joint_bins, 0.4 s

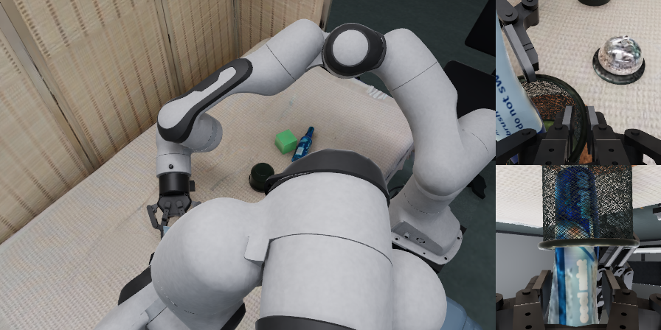R joints -7 61 52 -94 28 116 14, 392 269 143, -70 65 -31, -68 -73 0, 40. L joints 14 -4 15 -162 -60 125 108, 324 274 106, 23 -70 -67, -95 -30 -1, 10. Camera 24 422 986, 38 -42 -83, -74 -67 1

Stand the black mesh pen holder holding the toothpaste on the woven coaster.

128 128 128 128 128 128 128 1 128 128 128 128 128 128 128 1
